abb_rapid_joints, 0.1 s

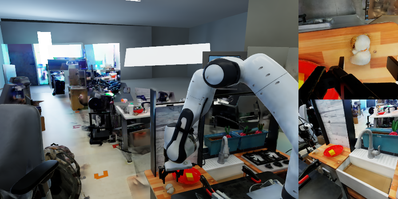R joints 31 44 -4 -123 -2 170 35, 489 249 71, 7 -1 -100, 6 100 0, 71. Camera -349 609 747, 94 -27 -23, -27 -96 0
MoveAbsJ [31.0,44.4,-3.5,-122.5,-2.5,170.4,34.9], vmax, fine, tool0;
g_MoveTo 71.1;

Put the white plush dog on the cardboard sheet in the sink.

MoveAbsJ [28.6,48.3,-2.2,-119.4,-5.0,171.4,30.2], vmax, fine, tool0;
